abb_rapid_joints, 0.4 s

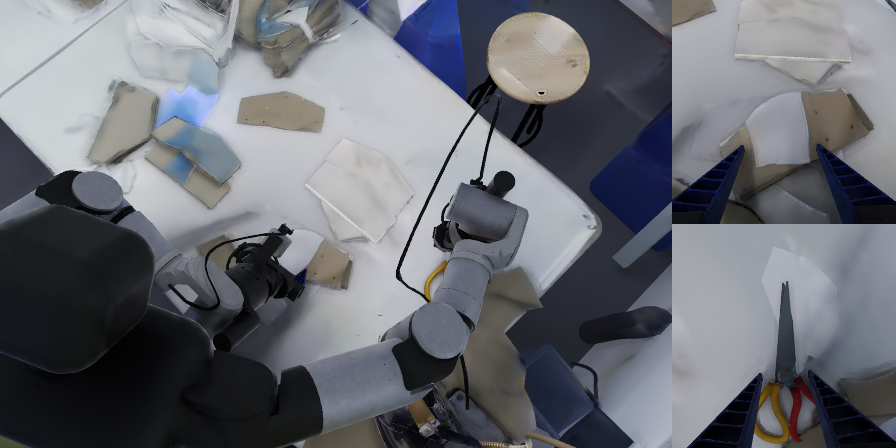R joints -53 -58 45 -46 -78 71 -103, 428 -457 26, 10 2 -100, 15 -99 0, 52. L joints -65 5 -92 -98 10 89 -10, 293 -131 34, 64 -20 -74, -30 -95 0, 86. Camera 60 -322 1274, 26 9 -96, 34 -94 0
T_ROB_R: MoveAbsJ [-53.0,-57.7,45.4,-46.2,-77.7,71.4,-102.8], vmax, fine, tool0;
T_ROB_R: g_MoveTo 52.3;
T_ROB_L: MoveAbsJ [-64.6,5.2,-92.4,-97.8,10.1,88.6,-9.7], vmax, fine, tool0;
T_ROB_L: g_MoveTo 86.4;

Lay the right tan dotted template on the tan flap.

T_ROB_R: MoveAbsJ [-52.9,-57.2,45.4,-45.1,-77.8,70.8,-103.5], vmax, fine, tool0;
T_ROB_L: MoveAbsJ [-64.3,5.0,-92.7,-96.8,9.8,87.7,-9.8], vmax, fine, tool0;
T_ROB_L: g_MoveTo 85.8;
